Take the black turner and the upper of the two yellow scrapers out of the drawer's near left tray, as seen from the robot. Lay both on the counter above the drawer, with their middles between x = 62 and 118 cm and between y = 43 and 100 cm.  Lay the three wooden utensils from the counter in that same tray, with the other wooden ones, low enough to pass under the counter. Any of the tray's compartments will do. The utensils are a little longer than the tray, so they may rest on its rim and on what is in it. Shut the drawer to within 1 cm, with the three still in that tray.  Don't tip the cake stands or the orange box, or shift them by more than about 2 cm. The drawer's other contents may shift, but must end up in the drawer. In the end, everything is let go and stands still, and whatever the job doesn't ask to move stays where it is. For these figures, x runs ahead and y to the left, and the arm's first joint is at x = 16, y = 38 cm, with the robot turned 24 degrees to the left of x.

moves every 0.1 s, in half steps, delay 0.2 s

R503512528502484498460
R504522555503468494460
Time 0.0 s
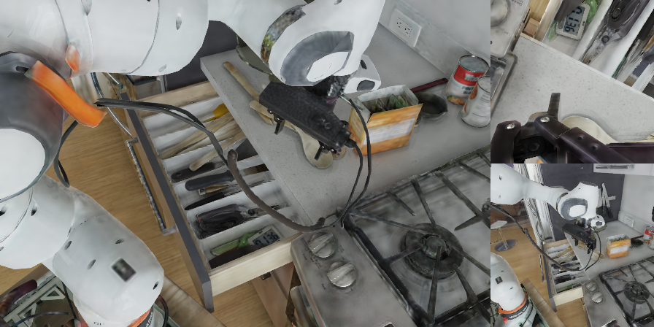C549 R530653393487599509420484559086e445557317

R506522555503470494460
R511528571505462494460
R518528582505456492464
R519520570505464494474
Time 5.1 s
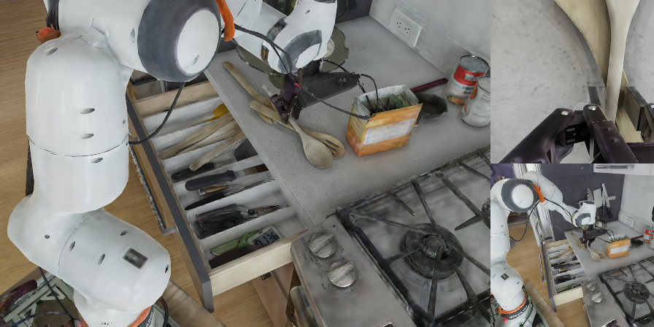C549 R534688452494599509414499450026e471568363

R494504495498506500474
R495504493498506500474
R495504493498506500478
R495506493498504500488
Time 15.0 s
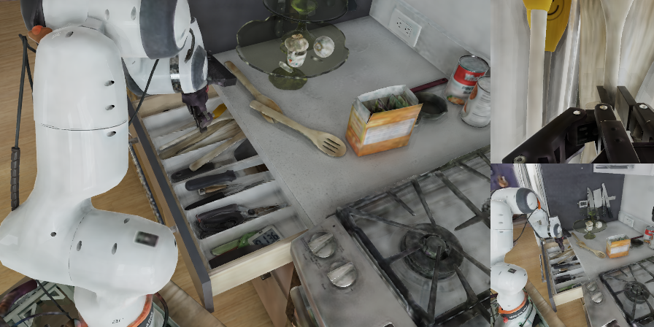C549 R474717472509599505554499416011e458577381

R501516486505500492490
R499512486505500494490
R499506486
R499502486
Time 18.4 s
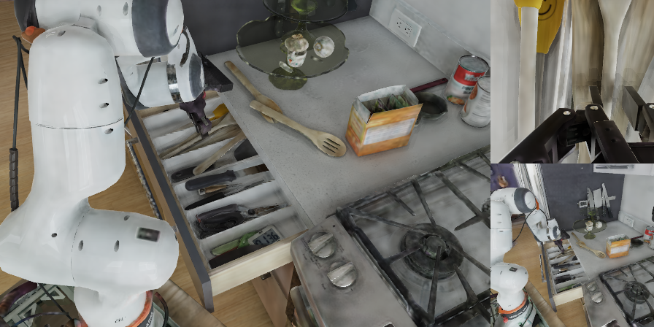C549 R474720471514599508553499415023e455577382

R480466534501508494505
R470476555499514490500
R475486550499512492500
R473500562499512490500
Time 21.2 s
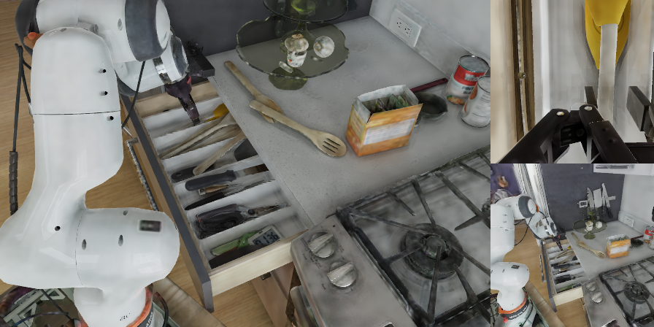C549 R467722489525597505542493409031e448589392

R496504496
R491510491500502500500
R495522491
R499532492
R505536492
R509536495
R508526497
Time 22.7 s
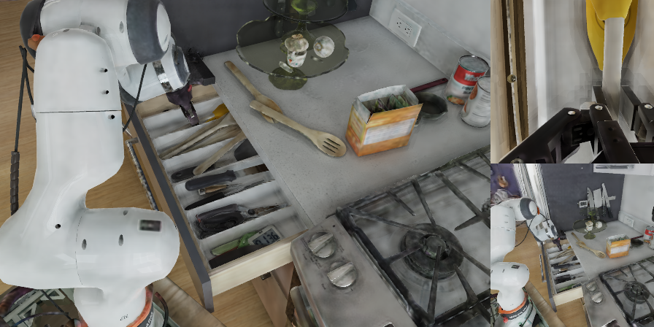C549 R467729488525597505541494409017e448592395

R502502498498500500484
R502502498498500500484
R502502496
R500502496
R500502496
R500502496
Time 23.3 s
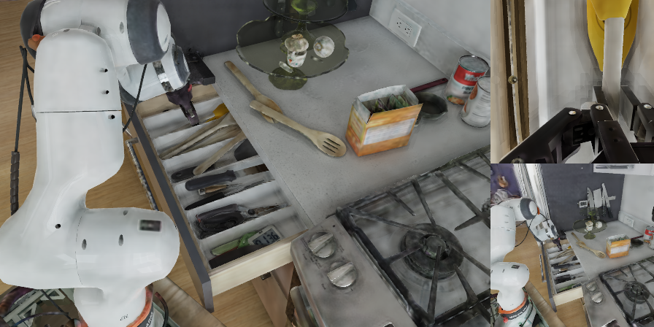C549 R467729488526597505542493409017e448592395

R474464483490500515490
R447424470481500528490
R422386460476500542490
R408352456475498548490
R431374467482496536490
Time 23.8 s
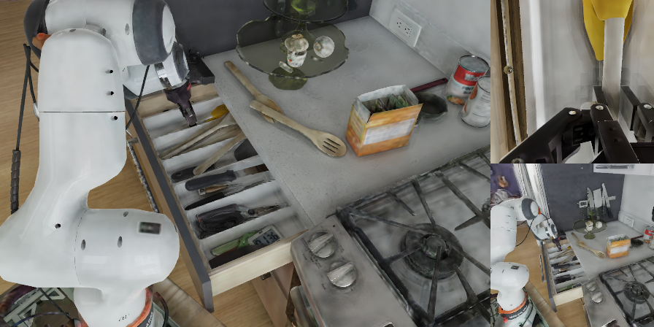C549 R464726486520598498540490409016e450590394

R432372461484498535490
R431374453484500535490
R446364442493512525490
R470348439503524512490
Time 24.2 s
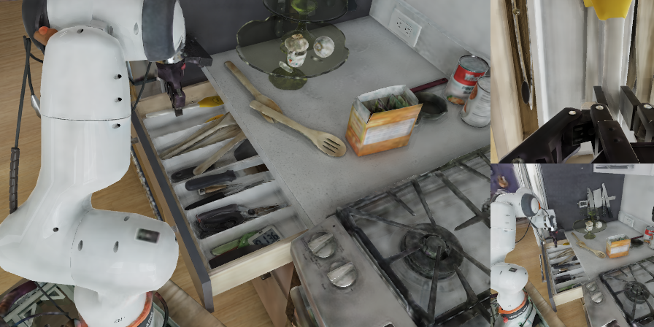C549 R455709482502599487541487410016e454583387

R495338431512534497490
R507338416515542490490
R502382424513532491490
R497426433509520495490
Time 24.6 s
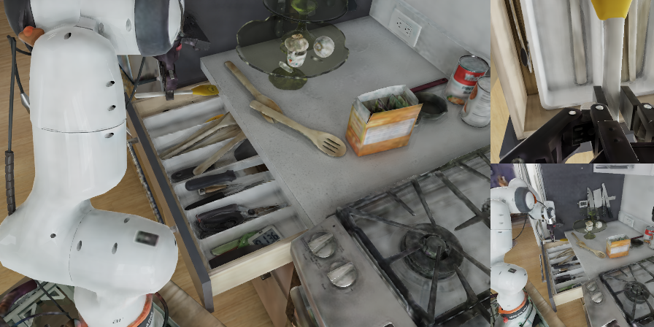C549 R452690478496599487530489405016e454574378

R495468449504510498490
R494492465
R495500475
R494498483
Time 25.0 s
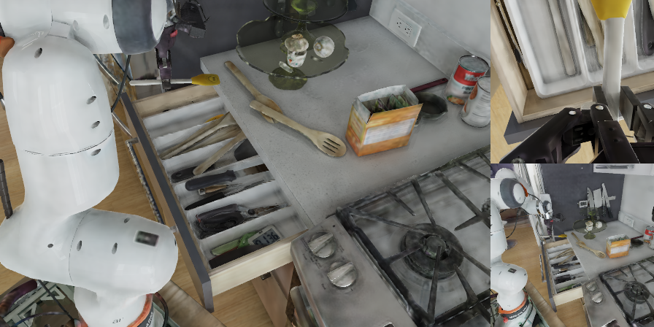C549 R453678472498600491520492402016e452567367

R493492487
R491488493
R490490497
R492492499
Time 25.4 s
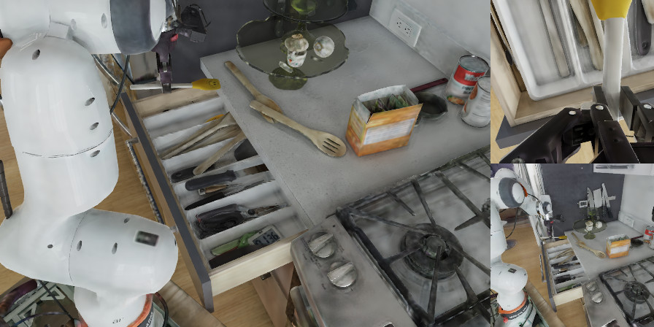C549 R453679470498600490519491402016e452566366

R496498502
R498502504
R500506504
R502506504
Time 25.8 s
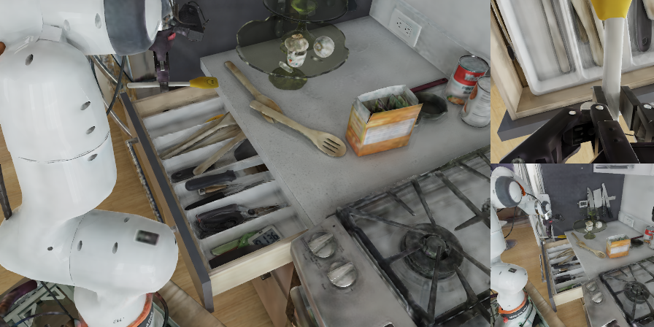C549 R452677469498600492519493402016e452565363

R502504504
R499504506
R499504506
R499504506
R499504506
R499504506
R499502506
R499500506
R499498506
R500496504
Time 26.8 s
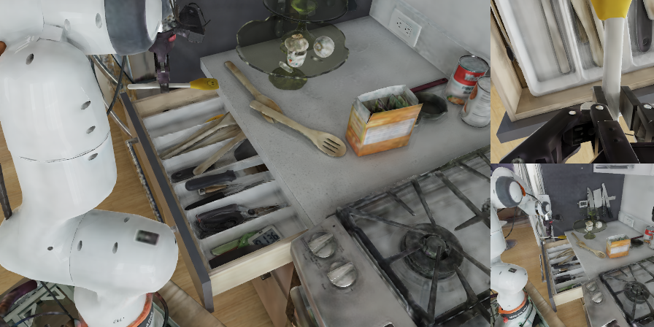C549 R452678469498600492519493402017e452565364

R500498504
hold
hold
hold
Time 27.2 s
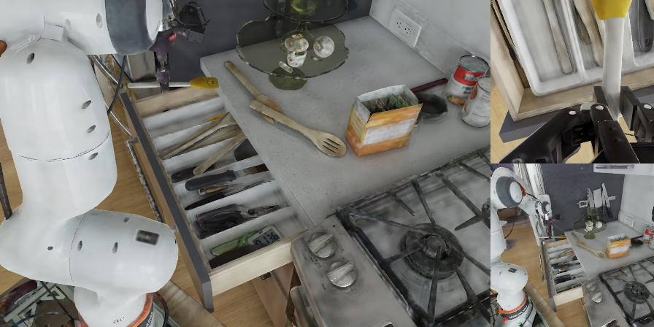C549 R452678470498600493519493402017e452565364

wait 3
R528500483500508498490
R553504471500518498490
R581506458500528496490
R573506457500528496490
R576504450503530494490
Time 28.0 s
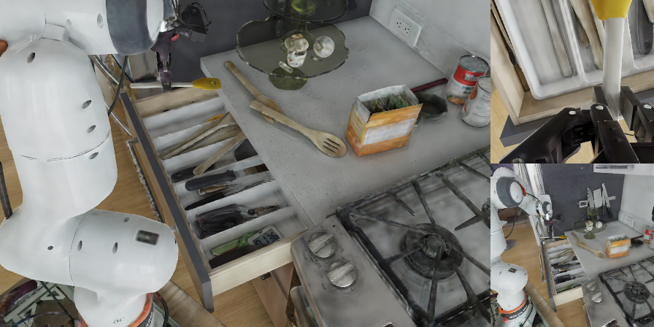C549 R455678469498600492516493402017e452565364

R574500445505532494490
R581500440505536492490
R564498446505530494490
R568498445507530493490
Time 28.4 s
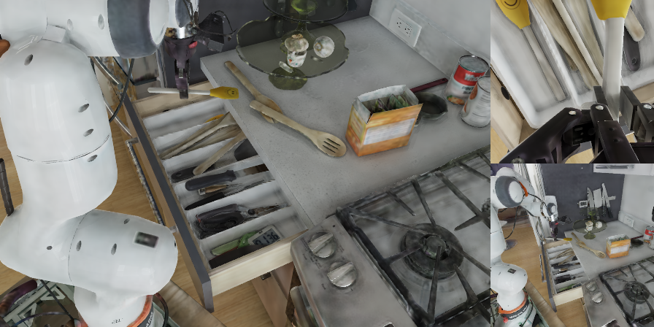C549 R467680465498600491503491400017e454565363

R572500443507532493490
R583500440507536493490
R568500447505530492490
R572500445505530492490
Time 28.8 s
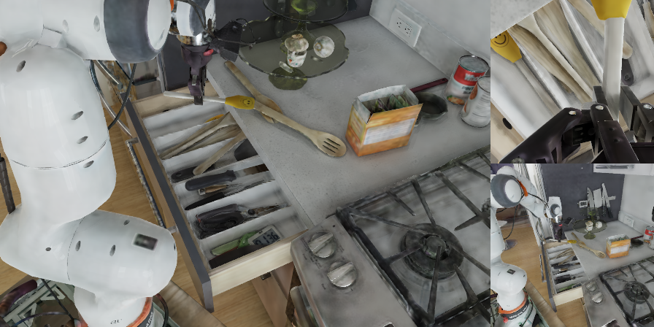C549 R477681460499600492489492401017e456563360

R572500443505532490490
R581502440505534490490
R566500447505528490490
R570500445505528490490
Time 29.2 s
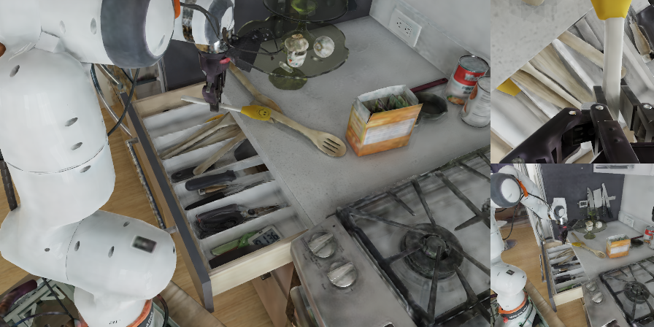C549 R487682455499600493475493403017e457562357

R574500445503530490490
R583500440503534490490
R568500449503528490490
R570500447505530490490
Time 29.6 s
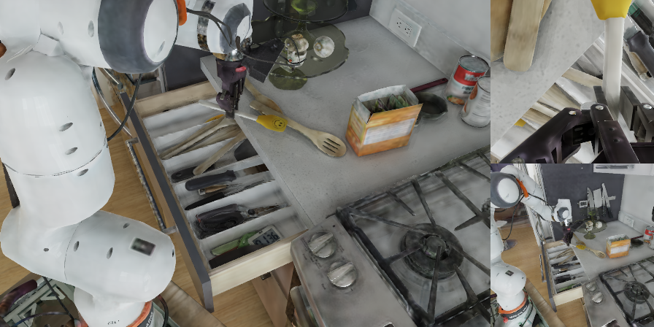C549 R498683450500600494462494408017e459562355

R570502445505532490490
R578502442505534490490
R564500448503528490490
R568500447503528490490
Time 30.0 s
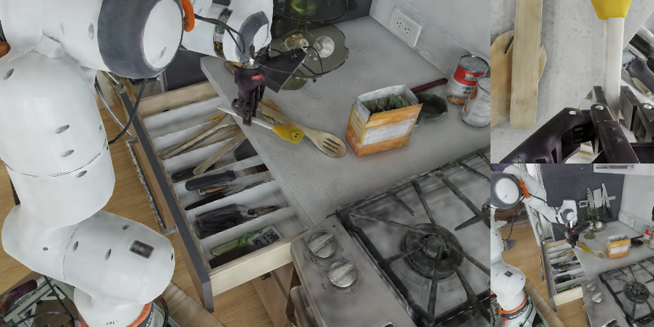C549 R509684445502600494450496414017e461562354

R570500447503530490490
R574502445503532490490
R563504452503528490490
R555510455503524490490
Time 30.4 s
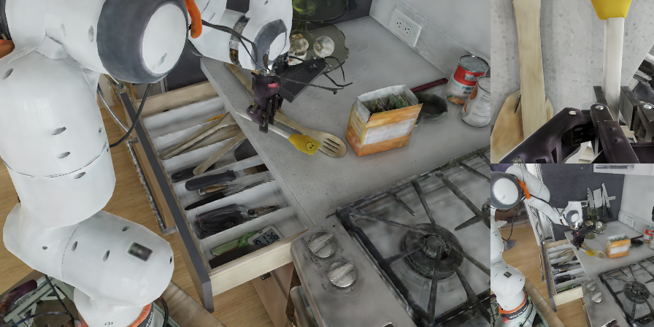C549 R519685439503600494439497421017e462562353

R546516463501520492490
R540520468501518492490
R533518473501516492490
R524522478499512492490
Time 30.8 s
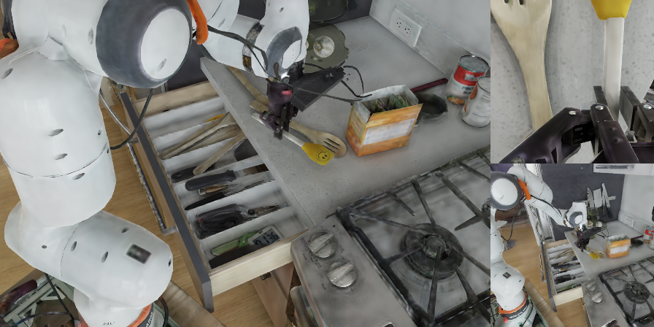C549 R527685434505600494431499428017e464562353

R516524482499508492490
R512526483499506492490
R512526483499506492490
R510526483499504494490
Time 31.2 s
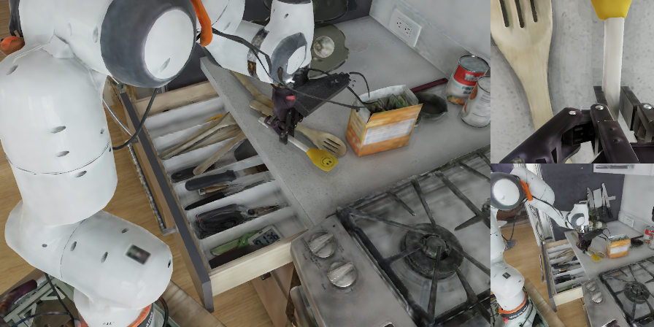C549 R530688433506600493428500431017e465563354

R510524483499504494490
R510520483499504494490
R510514485501504494490
R510508485501504494490
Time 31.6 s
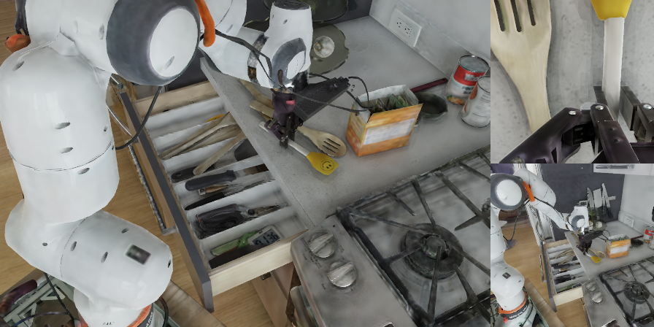C549 R531691432507599492428499431017e466563356

R508504485501504494490
R508504485501504494490
R507504487501504494490
R505502486500504496490
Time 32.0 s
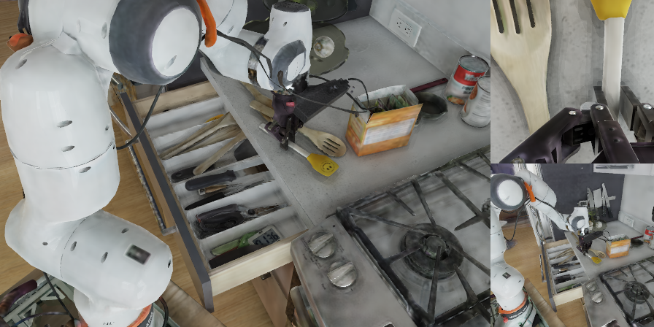C549 R531692432507599492428500431017e466564356

R501500490
R499498494
R497498494
R497498494
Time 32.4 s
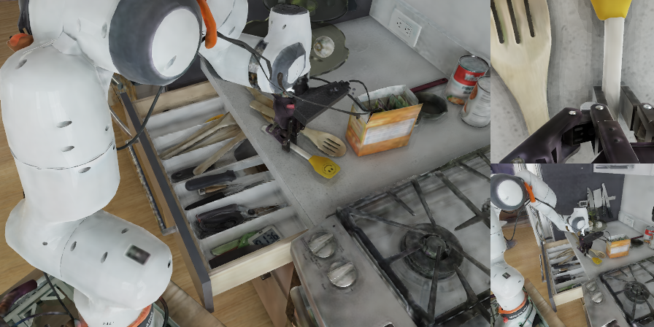C549 R532692431509599492426501432017e466564356

R496498496
R496498498
hold
hold
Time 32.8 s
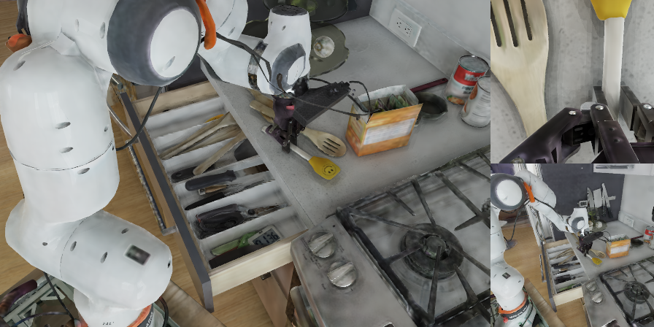C549 R532692431509599492426501433017e466563356

hold
hold
hold
hold
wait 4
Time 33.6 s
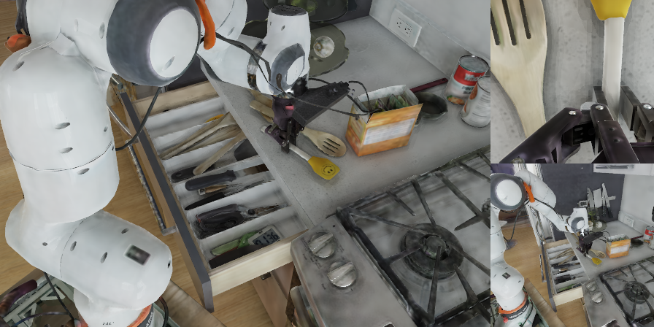C549 R532692431509599492426501432017e466563355

hold
R500498500500500500514
R500500500500500500512
R500500498500500500512
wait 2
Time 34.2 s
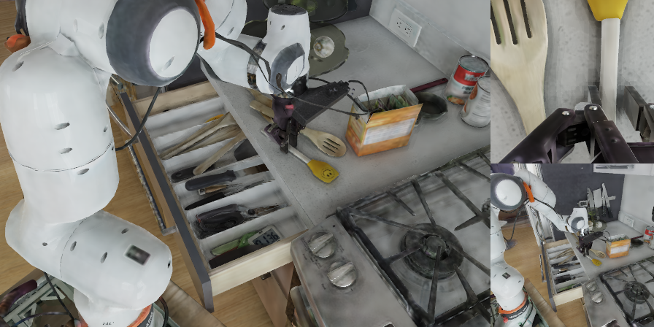C549 R532692431509599492426502432027e466563355

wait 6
R500468502
R500436504
R505430511502496500508
R510432519502492500508
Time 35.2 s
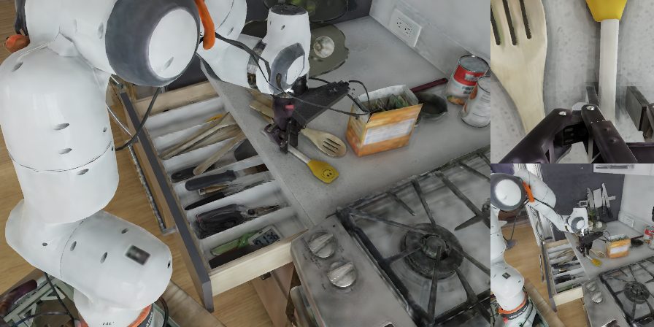C549 R532691431509599492426502432029e465563354

R524454541504482502505
R533478554504476502500
R538494562504474504500
R536506562503478506500
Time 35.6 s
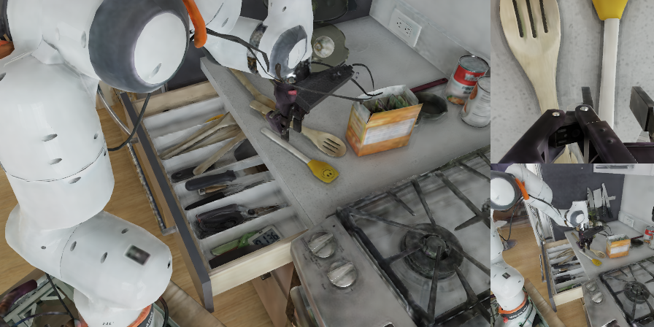C549 R533682433511599495429504430037e464561351

R529512551501484506500
R527518547499486506500
R524522545500488504500
R522522542501488506500
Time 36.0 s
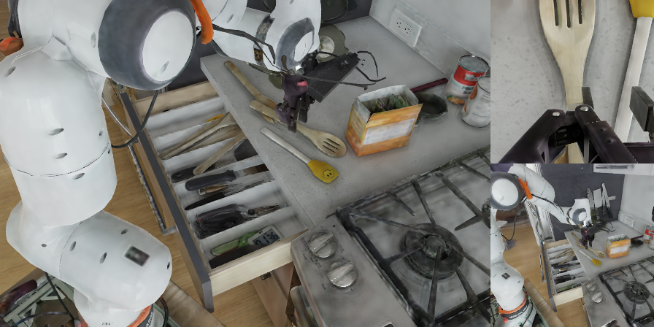C549 R537680438511599499436506424037e465562353

R518520540501490506500
R517522534502492504500
R515526530502494504500
R511530527502496504500
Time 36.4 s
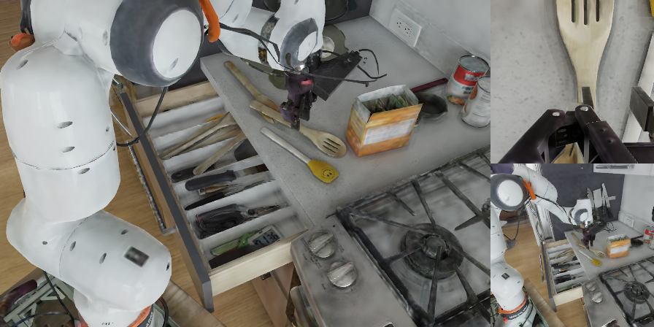C549 R539681441510599499439506421037e467564356

R511530525
R511526525
R513520528
R511516527
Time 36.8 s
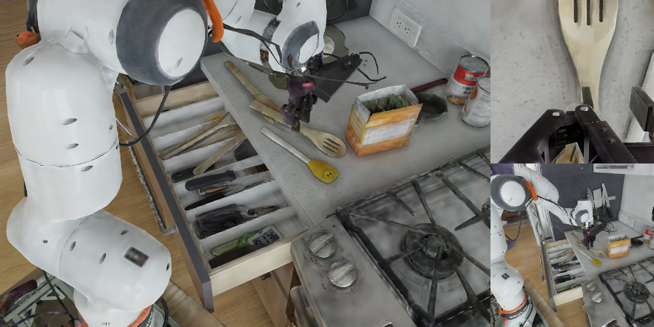C549 R539683441510600498439504421037e468565358

R511512527
R511512527
R511512527
R510512523
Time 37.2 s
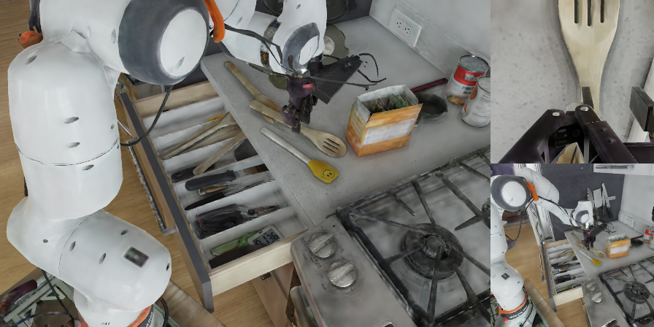C549 R539684441509600498439504421037e468565358

R508510515
R505508509
hold
hold
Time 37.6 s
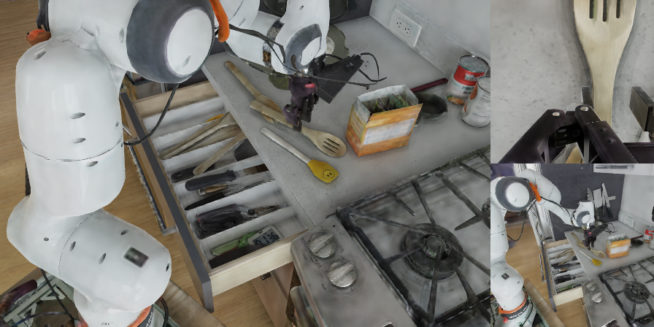C549 R541686444508600500440505420037e469566361

R496494498
R496494498
R496494496
R496496496
R496496496
R496496496
R496496496
R496496496
R496496496
R495498493
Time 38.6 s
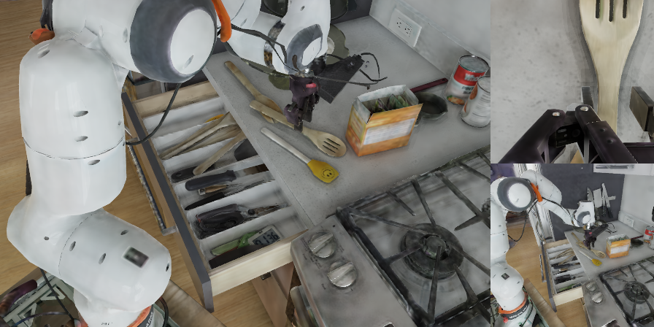C549 R541686445509600500440505420037e470567361

R495500493
R495502493
R495502493
R496502496
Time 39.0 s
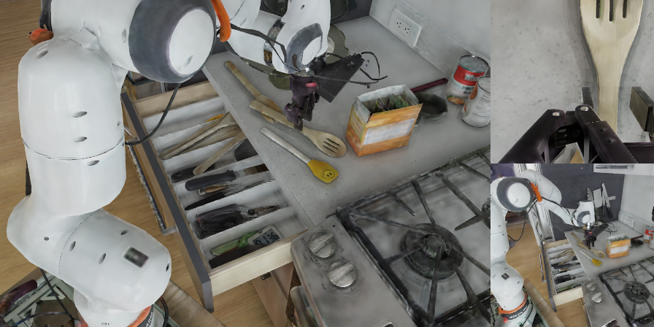C549 R541685445509600500440505420037e470567361

hold
hold
hold
hold
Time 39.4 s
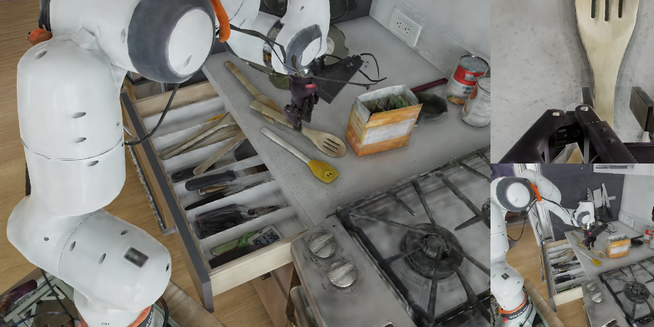C549 R540686444508600500440505420037e469567361

R502516498500498500500
R504534496
R506542499
R510544503
R511538507
R513530511
R511528509
